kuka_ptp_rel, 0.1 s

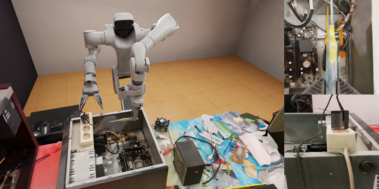R joints -144 4 9 -167 5 -23 6, 216 -263 184, 94 -1 -35, -1 -100 0, 119. L joints -51 5 125 -78 -72 48 -57, 353 -26 190, -7 -8 -99, -100 1 7, 15. Base. Camera 1148 -144 896, -81 17 -56, 20 98 0

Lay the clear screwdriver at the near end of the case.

L: PTP_REL {A1 2.46, A2 -0.08, A3 -0.68, A4 1.18, A5 1.97, A6 -0.08, A7 -0.42}
L: GRIP(0.0)
